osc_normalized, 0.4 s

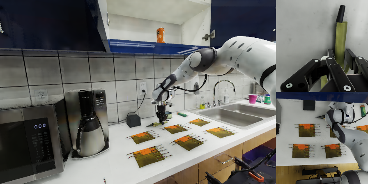R 736 -63 16, 0 0 -100, -100 -5 0, 27. Camera -46 487 424, 91 -39 -13, -40 -91 -5

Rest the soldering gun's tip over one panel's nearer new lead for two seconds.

[-0.004, -0.003, 0.056, -0.005, -0.001, 0.000, 1.00]
